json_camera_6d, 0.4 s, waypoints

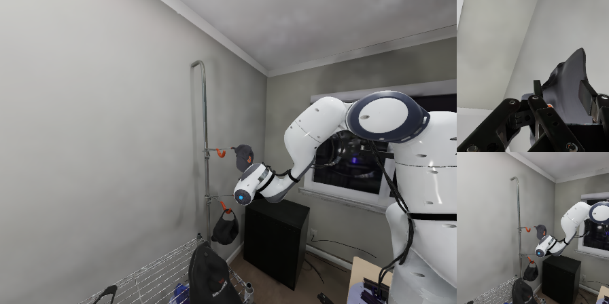R 146 135 889, 27 -12 96, -90 31 29, 45. Camera 633, 0 -99 -16
{"arm": {"position": [0.146, 0.135, 0.889], "rotation": [0.333, 0.943, 0.027, -0.904, 0.311, 0.294], "gripper": 0.045}}

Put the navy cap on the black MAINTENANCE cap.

{"arm": {"position": [0.144, 0.140, 0.911], "rotation": [0.335, 0.942, 0.023, -0.908, 0.316, 0.274], "gripper": 0.045}}
